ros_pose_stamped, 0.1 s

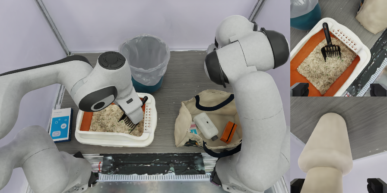R 625 -437 140, 61 -34 -72, 48 88 -1, 77. L 200 111 320, 2 1 -100, -80 -60 -2, 78. Camera -123 15 956, 50 2 -86, -1 -100 -3
right_pose: {position: {x: 0.6247, y: -0.4366, z: 0.1396}, orientation: {x: 0.228, y: 0.899, z: -0.096, w: 0.361}}
right_gripper: {position: 0.0774}
left_pose: {position: {x: 0.1998, y: 0.1107, z: 0.3200}, orientation: {x: -0.894, y: 0.447, z: -0.007, w: 0.010}}
left_gripper: {position: 0.0780}

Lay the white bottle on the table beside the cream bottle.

right_pose: {position: {x: 0.6131, y: -0.4365, z: 0.1542}, orientation: {x: 0.309, y: 0.877, z: -0.059, w: 0.363}}
right_gripper: {position: 0.0780}
